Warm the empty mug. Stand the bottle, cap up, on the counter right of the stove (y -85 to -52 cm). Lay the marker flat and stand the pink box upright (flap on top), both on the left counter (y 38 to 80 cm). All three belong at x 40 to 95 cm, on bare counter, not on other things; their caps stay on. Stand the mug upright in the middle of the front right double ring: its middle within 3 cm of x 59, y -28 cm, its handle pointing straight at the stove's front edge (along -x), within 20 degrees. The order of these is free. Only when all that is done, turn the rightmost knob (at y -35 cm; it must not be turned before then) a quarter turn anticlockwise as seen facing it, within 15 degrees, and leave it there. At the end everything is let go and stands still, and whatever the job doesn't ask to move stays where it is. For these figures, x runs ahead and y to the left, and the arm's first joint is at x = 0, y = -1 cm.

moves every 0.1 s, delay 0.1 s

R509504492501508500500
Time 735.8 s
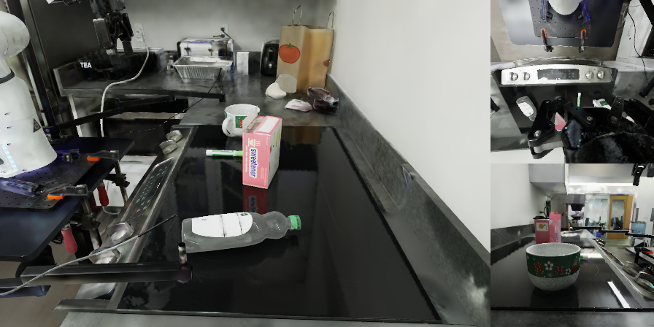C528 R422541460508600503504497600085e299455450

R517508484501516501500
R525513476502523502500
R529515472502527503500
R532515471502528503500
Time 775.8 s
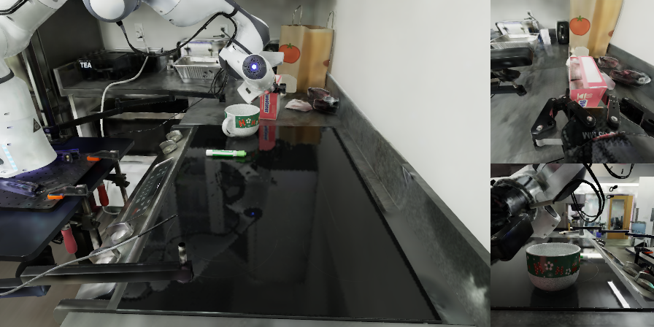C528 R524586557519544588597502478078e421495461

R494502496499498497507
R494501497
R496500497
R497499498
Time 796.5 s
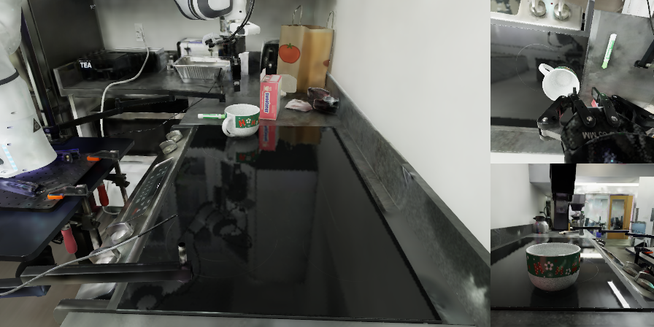C528 R493575526503600499492501600039e397462469

R506499497501497504500
R506498498501497503500
R505498499501497503500
R503498500501498503500
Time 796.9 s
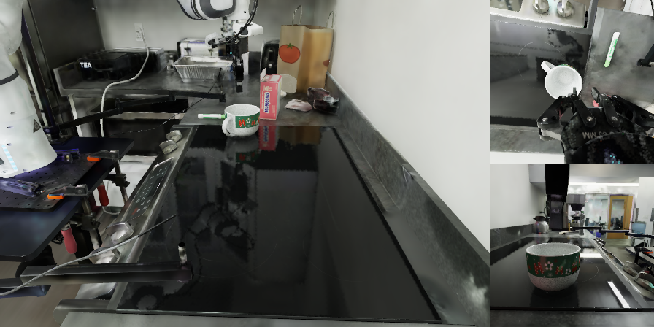C528 R495575524503600499491501600039e397463469

R501498501501498503500
R500498502501498503500
R499498502501498503500
R499499502501498503500
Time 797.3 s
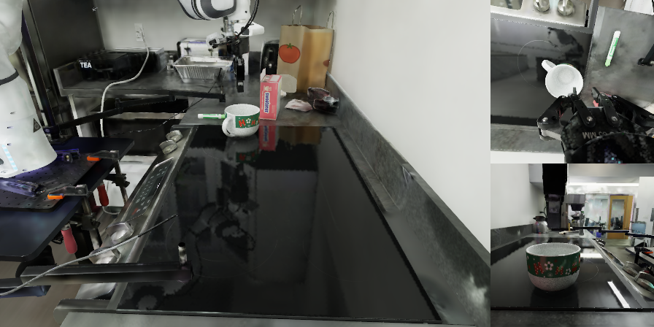C528 R495575524502600499490501600039e398463469

R499499502501499503500
hold
hold
hold
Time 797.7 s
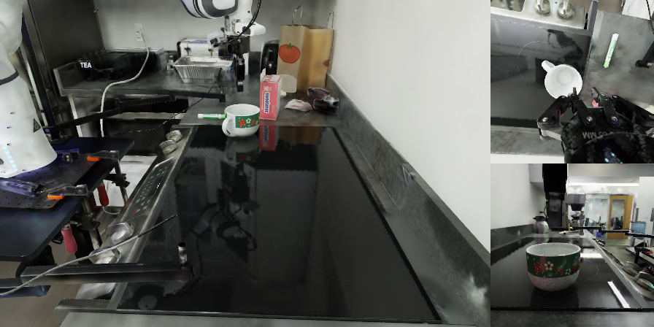C528 R495575525500600500489500599039e398464469

hold
hold
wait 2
R504514502
R507528504
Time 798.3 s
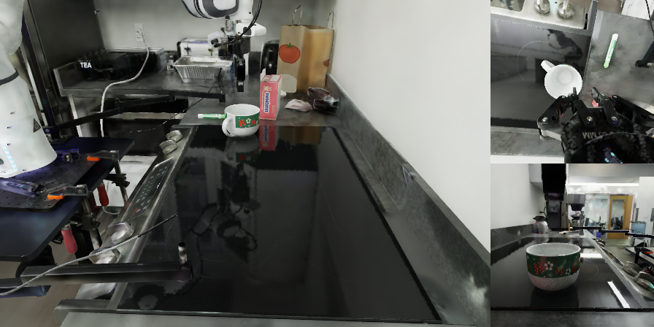C528 R495575525499600500489500599039e399465469

R511539506
R511548506
R511552504
R509538503
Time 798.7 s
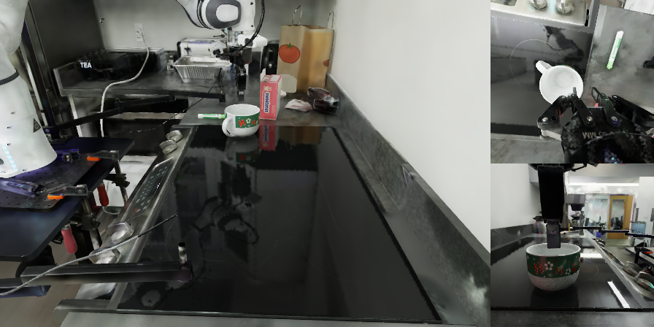C528 R496587525497600500489500599039e403469471

R506527501
R504516501500499497500
R502507500500499496500
R500503500499499496500
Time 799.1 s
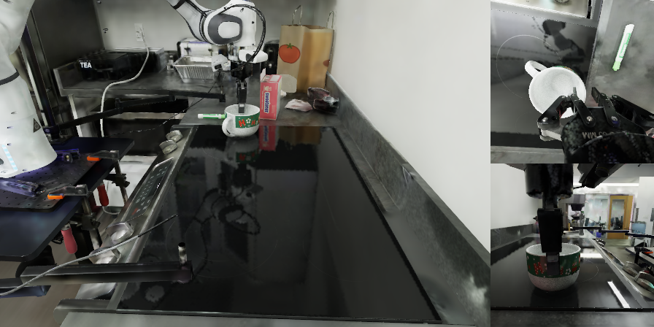C528 R496595526497600501490499599039e406473472

R500501499499499497500
R500501498499499497500
R500501497499499497500
R500501497499499497500
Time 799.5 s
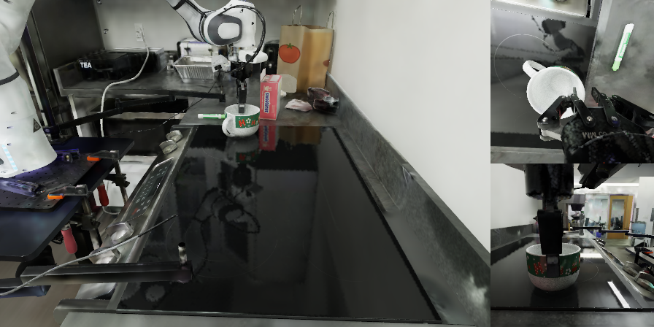C528 R496595526497600501489499599039e406473472

R500501497499499497462
R500500497499500497462
R499500497499500498466
R499498497499501499475
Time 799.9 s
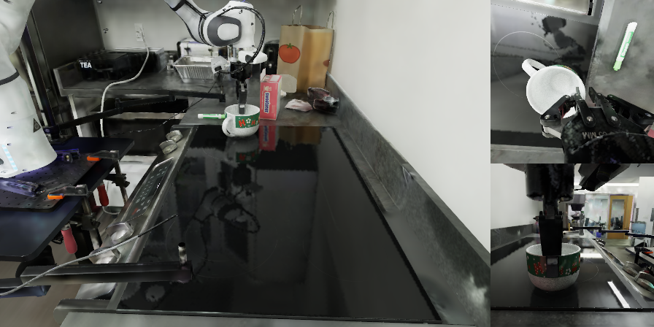C528 R496596526499600501488499599016e406473472

R498497498499501499484
R498496499500502499494
R499498500500501500495
R499498500500501500495
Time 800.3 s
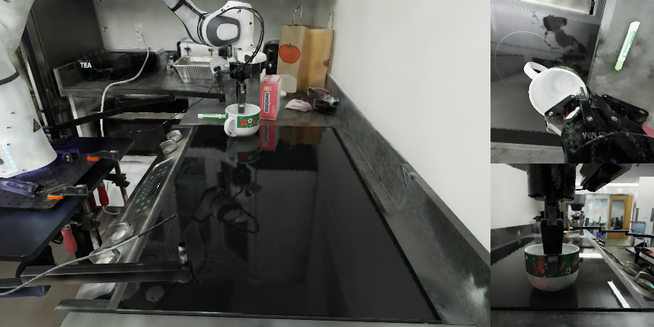C528 R496595526500600500488500599005e406473472

R499488498500502500495
R500477497
R500472483500505500495
R501468470500507501495
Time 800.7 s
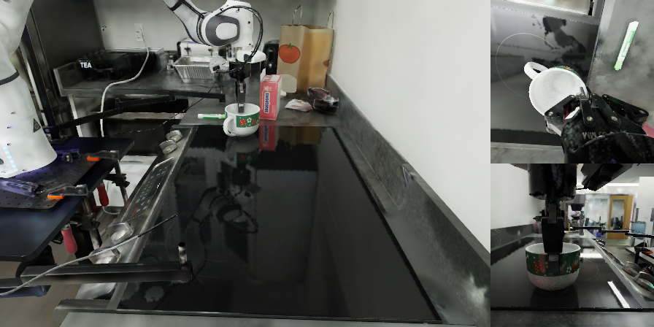C528 R496593525501600500490500600005e404471471

R499472456500509501495
R498479449501509502495
R496484449501510502495
R495488451502510502495
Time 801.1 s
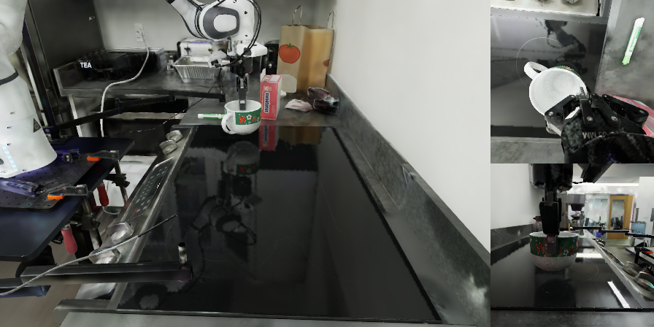C528 R497588511501600498499502600005e402466467

R496490454502509502495
R497491457503509501495
R499491458503509500495
R500490461503508500495
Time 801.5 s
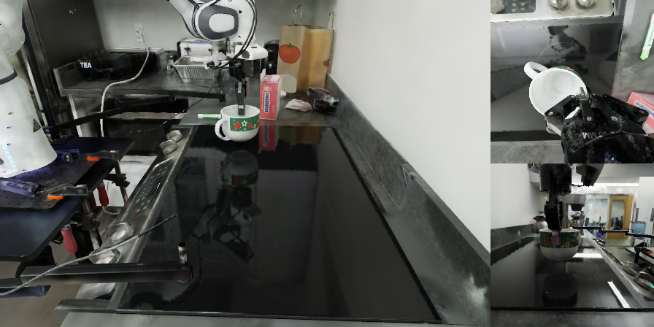C528 R497588496500600497510503600005e400463462

R500490472503506500495
R500490477503505500495
R500490482503504500495
R500491484503503500495
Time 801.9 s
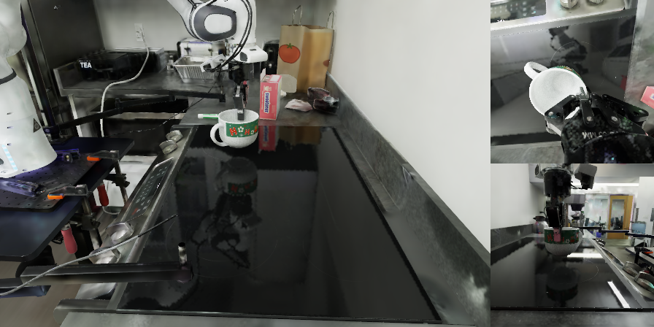C528 R497588486500600497517503599005e398462459

R501491486503503500495
R502491488503502500495
R502492491503501500495
R502492493503501499495
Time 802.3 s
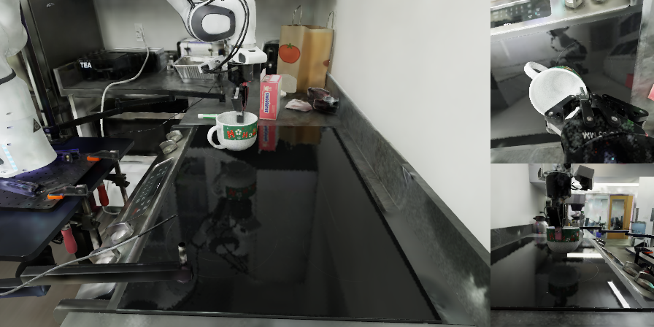C528 R497587481499600497520503598005e398461458

R502492494504501499495
R502492494504501500495
R502491493503501500495
R503491496
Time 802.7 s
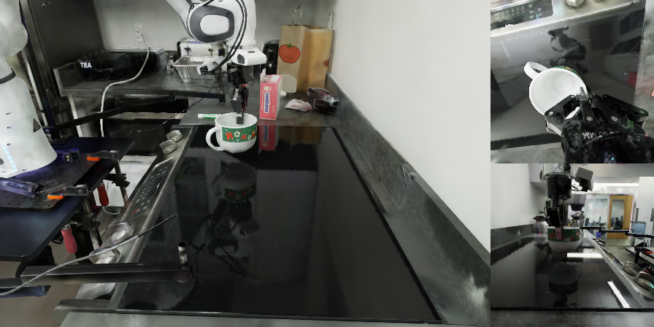C528 R497588478500600498522502597005e397460457

R503491499503499500495
R503491502503499500495
R502492503503498500495
R502492503503498500495
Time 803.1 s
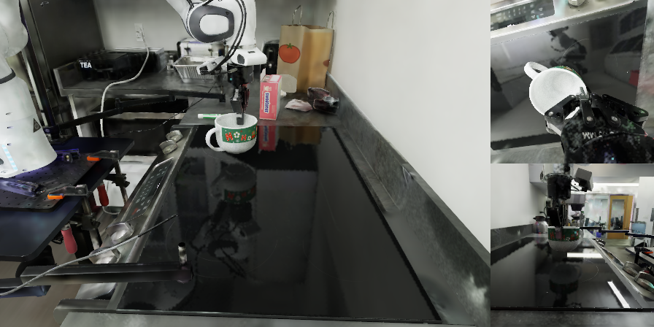C528 R497587477500600497523503597005e397460457

R502492503503498500495
R502492502503498500495
R502494501
R501497500
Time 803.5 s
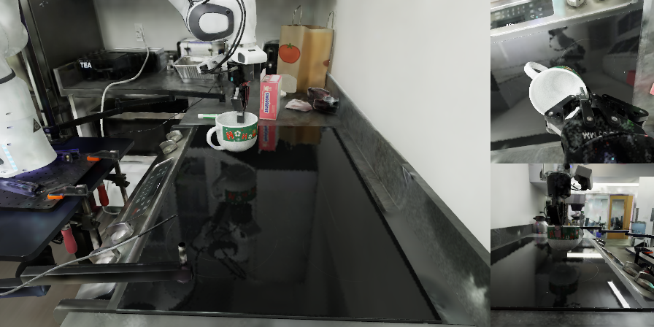C528 R497585478500600500522500598005e396460456

hold
R499501501
R499502502
R499501502
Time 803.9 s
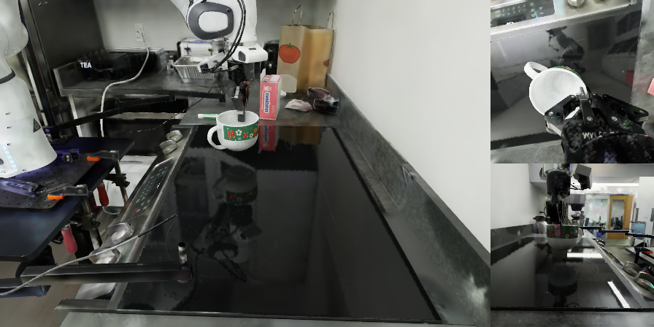C528 R497585477500600500521500598005e396459456

R500501502
hold
hold
hold
